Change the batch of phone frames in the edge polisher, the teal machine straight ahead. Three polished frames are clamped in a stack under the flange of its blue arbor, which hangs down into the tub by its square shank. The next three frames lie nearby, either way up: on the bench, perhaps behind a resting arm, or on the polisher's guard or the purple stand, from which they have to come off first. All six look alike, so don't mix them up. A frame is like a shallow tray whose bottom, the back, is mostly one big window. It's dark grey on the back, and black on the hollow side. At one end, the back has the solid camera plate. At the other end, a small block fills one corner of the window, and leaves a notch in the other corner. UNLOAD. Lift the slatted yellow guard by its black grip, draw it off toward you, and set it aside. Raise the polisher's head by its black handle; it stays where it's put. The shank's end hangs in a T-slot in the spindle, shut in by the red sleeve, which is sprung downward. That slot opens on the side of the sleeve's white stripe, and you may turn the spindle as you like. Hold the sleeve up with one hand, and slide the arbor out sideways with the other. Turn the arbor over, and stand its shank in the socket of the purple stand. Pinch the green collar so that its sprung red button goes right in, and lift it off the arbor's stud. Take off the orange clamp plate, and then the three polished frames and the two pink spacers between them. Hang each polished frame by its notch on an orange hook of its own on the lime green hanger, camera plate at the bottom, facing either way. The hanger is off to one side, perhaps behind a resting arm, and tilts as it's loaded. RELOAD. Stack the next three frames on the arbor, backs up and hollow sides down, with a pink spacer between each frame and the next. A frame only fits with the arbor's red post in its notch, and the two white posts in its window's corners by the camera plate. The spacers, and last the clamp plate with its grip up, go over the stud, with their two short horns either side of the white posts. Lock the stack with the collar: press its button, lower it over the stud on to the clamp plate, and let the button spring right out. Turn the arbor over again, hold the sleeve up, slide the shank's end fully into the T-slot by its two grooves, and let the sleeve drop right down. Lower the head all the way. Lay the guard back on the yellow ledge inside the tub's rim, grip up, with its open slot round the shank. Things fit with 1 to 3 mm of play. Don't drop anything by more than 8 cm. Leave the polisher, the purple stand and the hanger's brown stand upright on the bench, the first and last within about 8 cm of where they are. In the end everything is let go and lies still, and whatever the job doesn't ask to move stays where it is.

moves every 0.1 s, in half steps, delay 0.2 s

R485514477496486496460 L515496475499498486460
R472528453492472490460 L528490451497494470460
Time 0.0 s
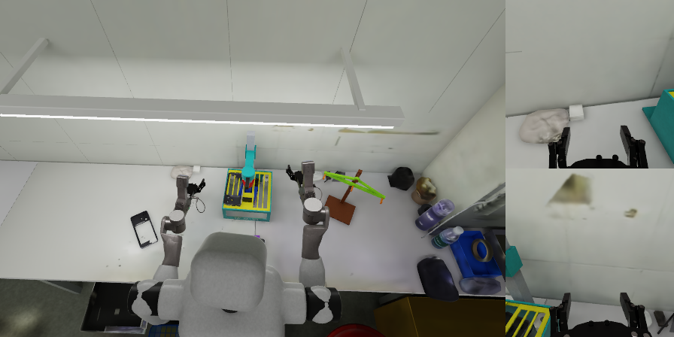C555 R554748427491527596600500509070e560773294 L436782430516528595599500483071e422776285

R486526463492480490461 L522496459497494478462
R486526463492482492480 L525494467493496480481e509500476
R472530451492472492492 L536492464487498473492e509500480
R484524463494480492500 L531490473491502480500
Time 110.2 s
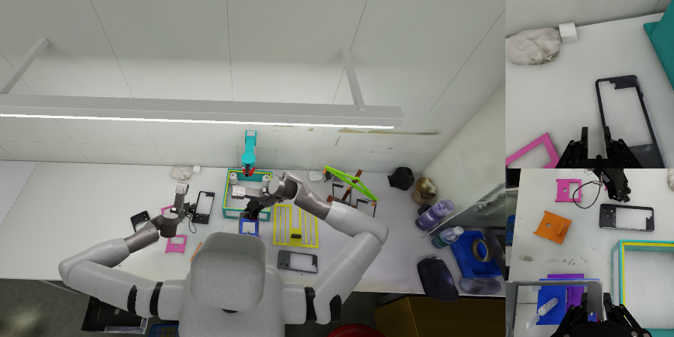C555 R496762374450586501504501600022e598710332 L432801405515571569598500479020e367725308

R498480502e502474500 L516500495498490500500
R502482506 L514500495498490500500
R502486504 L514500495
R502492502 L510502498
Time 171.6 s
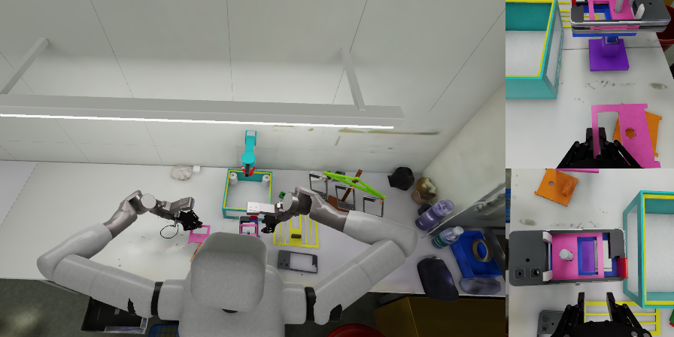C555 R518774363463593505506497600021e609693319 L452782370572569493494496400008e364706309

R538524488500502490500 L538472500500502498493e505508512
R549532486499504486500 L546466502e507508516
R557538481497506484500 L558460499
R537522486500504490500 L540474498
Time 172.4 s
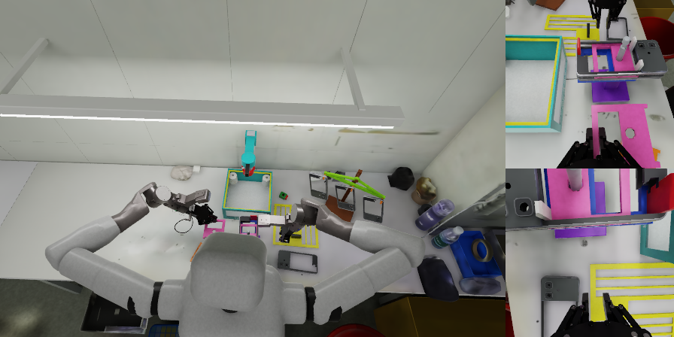C555 R537787357482598504510497600020e613695312 L470769370573568492494495400008e367706315

R537524484498504492500 L540474498
R549530482497504488500 L550470496500498500493
R557536475495504486500 L560462491
R537524486498502492500e511520479 L540476494
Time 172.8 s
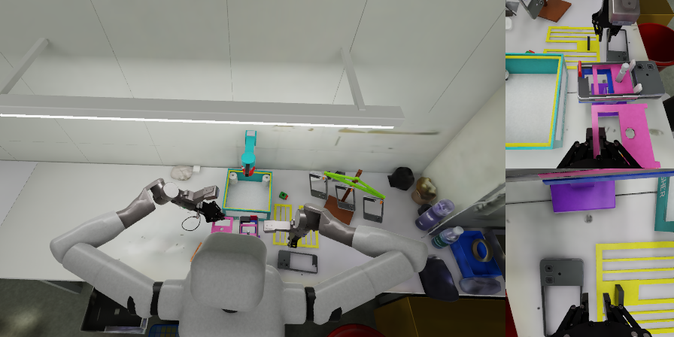C555 R545793354489599503511498599020e614696309 L477764370573568493494495400008e369705319

R535524484498502494500e513526471 L542482494504500502493
R545530476498504494500 L554484494
R547532472498504492500 L559480487504500502493
R537526478498502494500 L546486492e521510529
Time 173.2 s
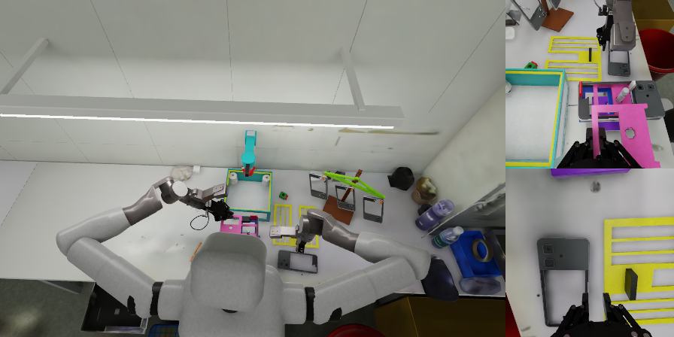C555 R556800350497600501513499599020e616699305 L488758369573568494496497400008e372704325

R518512489 L538496492e519514525
R504502496 L534508494502500502493
Re504514492 L528512493
Re504516492 L524510493
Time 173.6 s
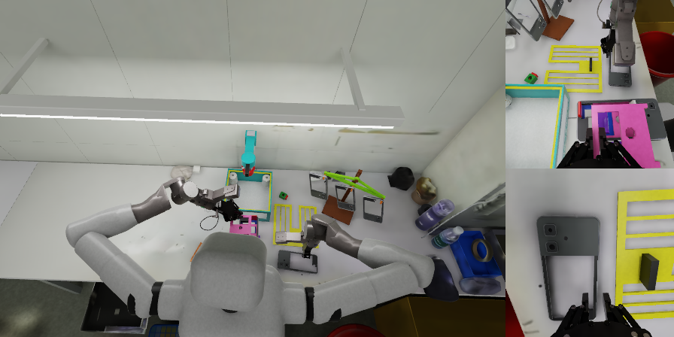C555 R561803347499600500513500599020e618701301 L495756368572569496496499400008e376705330

L518508495
L516508495
R500498504 L516508497500500502493
L516508497
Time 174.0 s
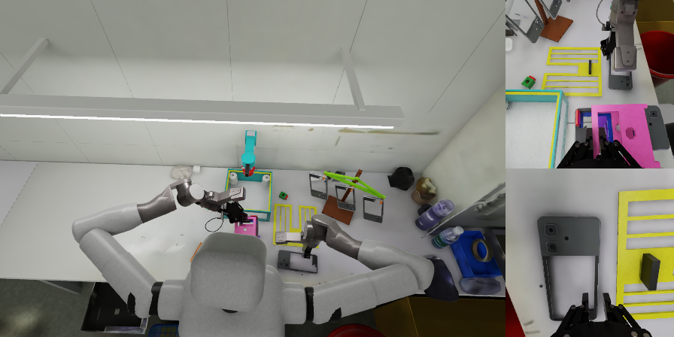C555 R561803346499600500514500599020e618702300 L499758367572569497496499400008e378706333

L516506497502498502493
L510506500
L506504496
hold
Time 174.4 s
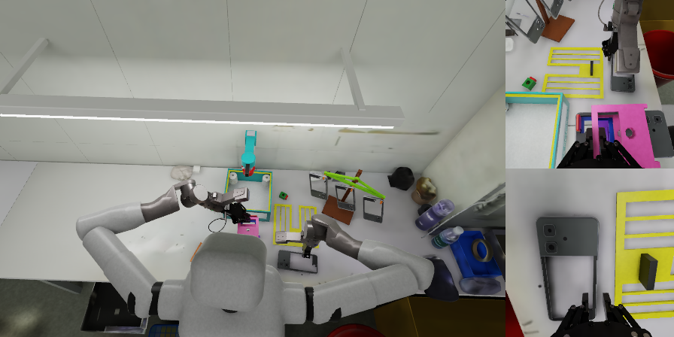C555 R561803347499600500513500599020e618703300 L502758367571570498497500400008e380706335

hold
R500516500 L500508498498502500493
R498532502 L498512498
R498532498 L498510500
R500526498 L500504500
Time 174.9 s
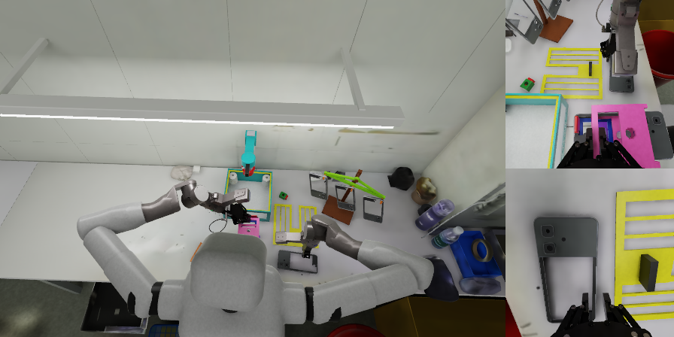C555 R561806347499600501514499599020e618703301 L502759367571570497496500400008e380706335

R500518498 L500510500
R500512498 L500518500
R500506500500502500481 L498532500
R500504502500502500481 L500536502
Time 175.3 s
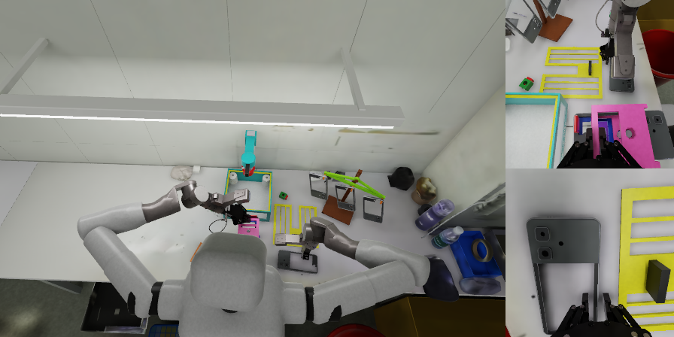C555 R561809347499600501514500599020e617704303 L502761367571570497496499400008e380707335

R500502502500500500491 L500528500
R500500502500500500495 L500522500
R500500500500500500495 L500520500
R500500500500500500495 L500516498
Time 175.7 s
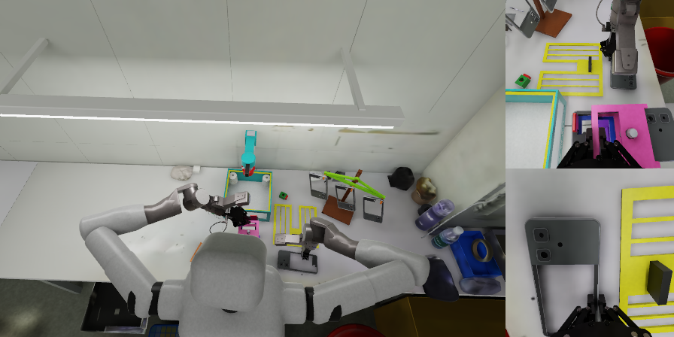C555 R561810347499600500514500599006e617704303 L502766367571570497496499400008e381709335

L500514500
L500516500
L498518500
L500518500
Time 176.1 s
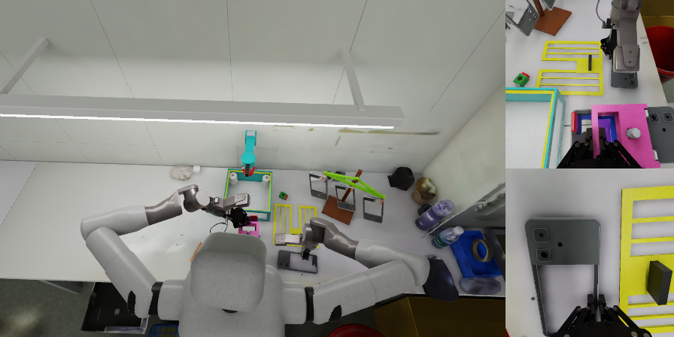C555 R561810347499600500514500599006e617704303 L502769367571570497496499400008e381710335

L500518500
L500514498
L500506500
L500504500
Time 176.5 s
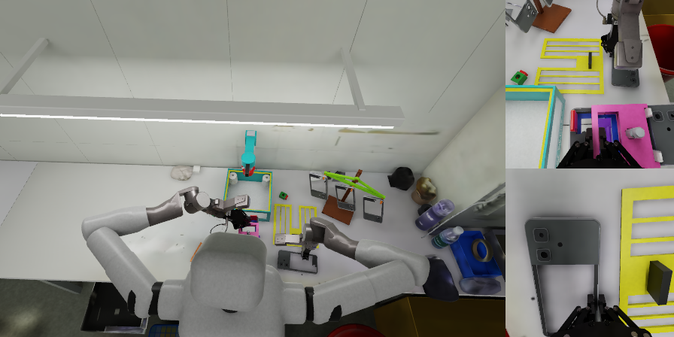C555 R561810347499600500514500599006e617704303 L502772367571570497496499400008e381711335

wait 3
R500470500
R500442500
R498454506
R498482508
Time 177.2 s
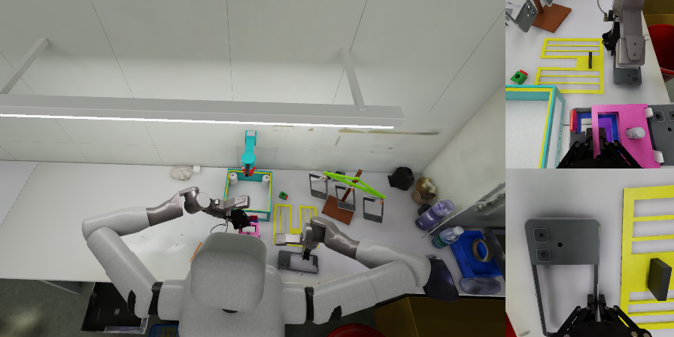C555 R561807346499600499514501599006e617704302 L502772367571570497496499400008e381711335

R500496502
hold
hold
R490486504500482500495 L498500498498500500514
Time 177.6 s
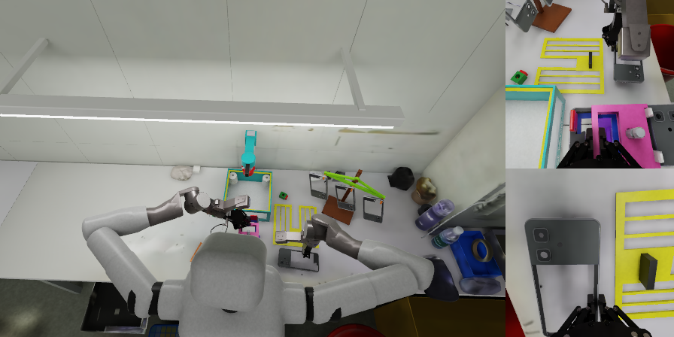C555 R561803347499600500514500599006e618702301 L502772367571570497496500400008e381711335

R478474509500466500495 L496498498498500500506
R471466513500460502495 L496498500498500500511
R471464513502460502495 L498490504502500498506
R475466513502464500495 L498460504502500498505
R474470509500466500495 L496432504
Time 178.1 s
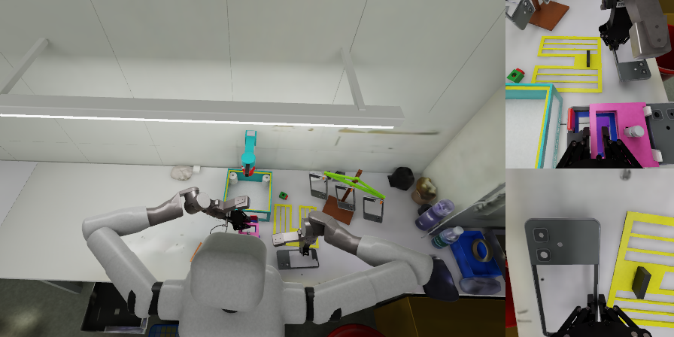C555 R557798348498600499492501600006e617700303 L502773366571570496496498400018e381711335

R478476509502474500495e495496514 L500424508
R478474511502476500495e495494514 L474466501502506496500
R474474503500474500495 L448502492500514494500
R474472507500472500495 L430524493498514494500
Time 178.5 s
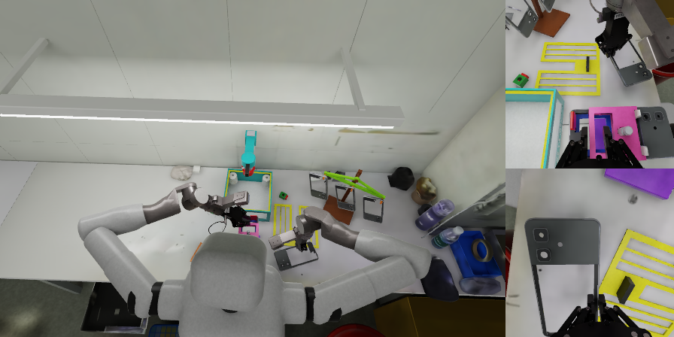C555 R552792350498600500470500595006e615697307 L501764365571570494494498400021e379708334

R482482507502482500495 L456514498498506496500
R482482509502484500495 L460520496498504494507
R476476507500480500495 L452528490500512490507
R470470509500476500495 L438540491496510490505
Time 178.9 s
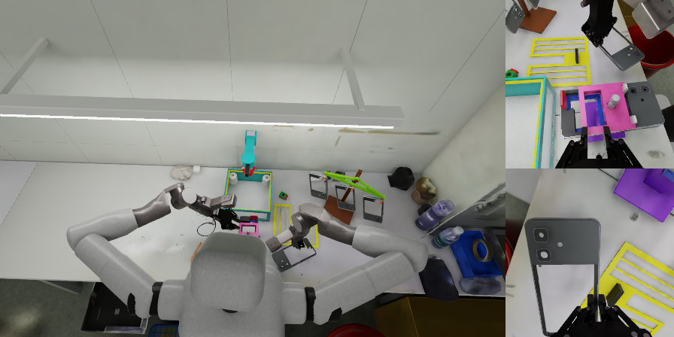C555 R548788350498600499455500589006e614695310 L491767363573567487485497401022e374708327

R480478509502482500495e485468519 L456526496498506494500e485518473
R478478507502482500495e483462519 L458530494500506494500e487520475
R474472507502478500495 L455532490499508488500
R466468510502474500495 L444544491497508488500
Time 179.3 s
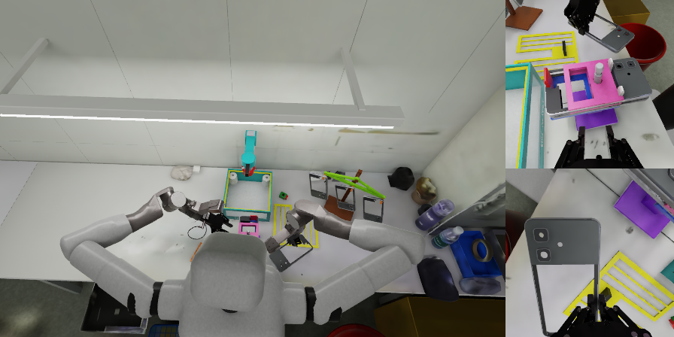C555 R543783351498600499443500582006e611691314 L481774360575563480477496403028e370711322

R476476509502482500495 L460532494500506494500
R472476507500484500495e473462523 L460532494500506494500
R464470506500478498495e465454528 L455536488500508490500
R463464514504474498495 L443550489500508492500
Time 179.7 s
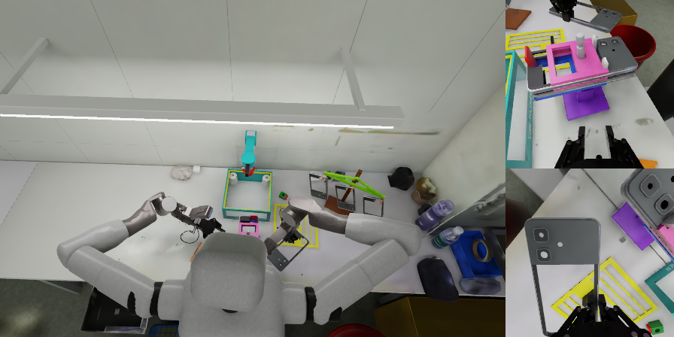C555 R537778352498600499431500573006e607686319 L473782357578557474470497405028e369714318

R472476509502482500495 L460534492500506494500
R466476508500484500495e465460520 L460532492500506496500
R456470506500478498495e453450526 L453536488500510496500
R453464514504474498495 L447546484500510496500
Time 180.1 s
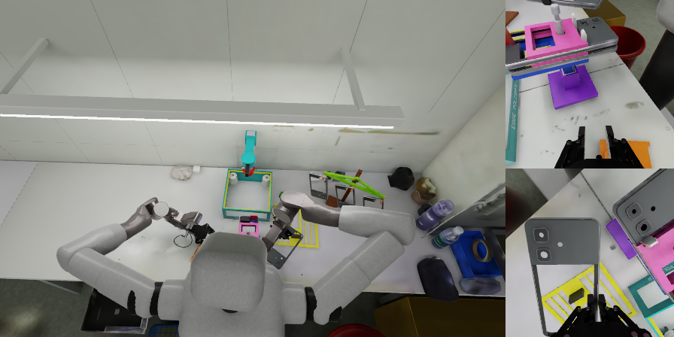C555 R529772353498600498421500561006e600678324 L463791353579552468463499407028e368716316

R466476510502482500495 L464530492500506496500
R458476510502482500495e455462516 L484512499
R442470509500476500495e439452523 L500498506
R437466515502472498495 L502494506
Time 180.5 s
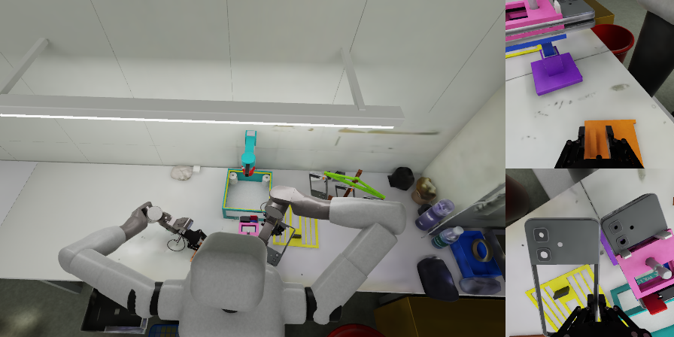C555 R522767354499600498413500550006e593672328 L456797350578550463458498409028e369718316

R435470515502472498495 L500494506
R431476513502472500495 L500494508
R430482511500474500495e429470517 L500494508
R431488513500472500495e423470516 L500494506
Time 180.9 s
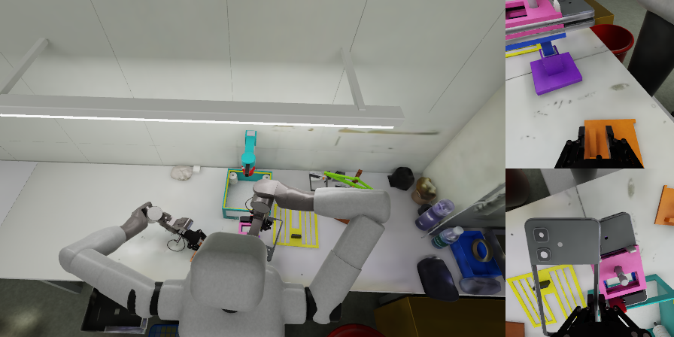C555 R509761357500600499405500532006e581665332 L456798350578550463458498409028e369719317

R437490519504472500495 L502496504
R443494515502476500495 Le500488508
R462498508500486500495 Le500488508
R482516505500492500495e466486500
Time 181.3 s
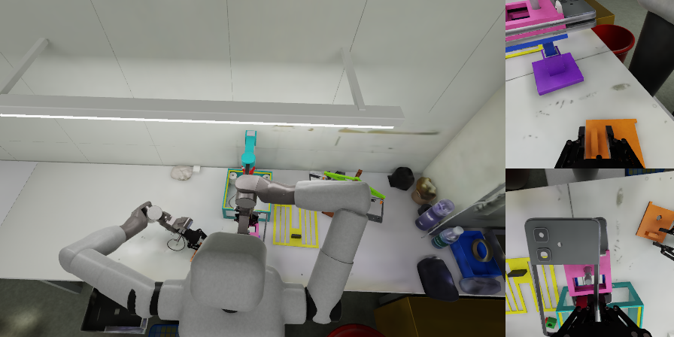C555 R496758359500600500401500513006e568661336 L456797351579550464459499409028e369718317

R490528502e470488499
R496528504502496498495
R494524504
R494522500500498500495
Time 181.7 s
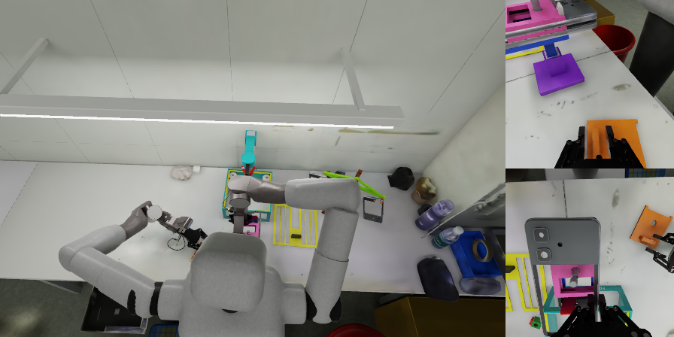C555 R492762360499600500400499506006e561660337 L456797351579550464458499409028e369717318

R494518500
R494516500498498500495
R494516500
R496516500500496500495 Le502488506
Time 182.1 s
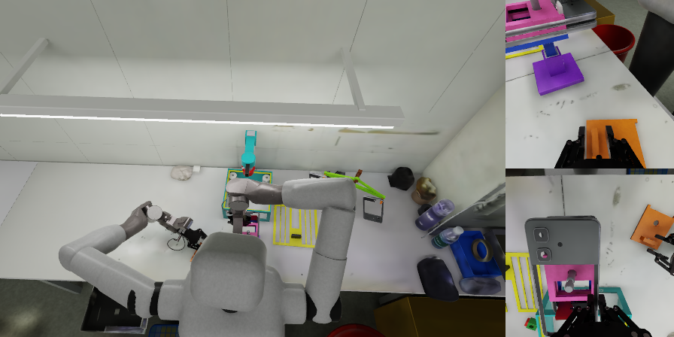C555 R491765360499600500400499505006e560662339 L456797351579550464459499409028e369717318

R496512500 Le502488508
R498508498
R500504498
hold
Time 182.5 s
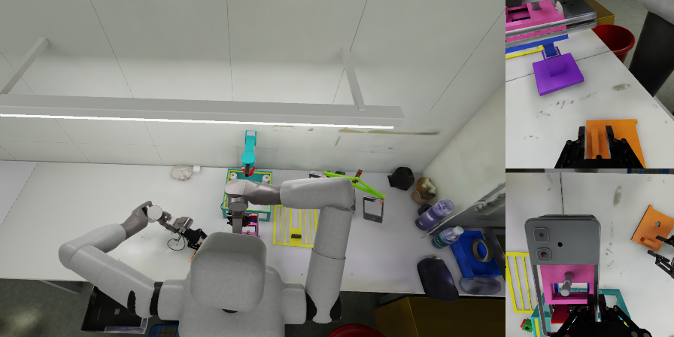C555 R490767361499600501400499503006e559663340 L456797351579550464458499409028e369716319

hold
hold
hold
hold
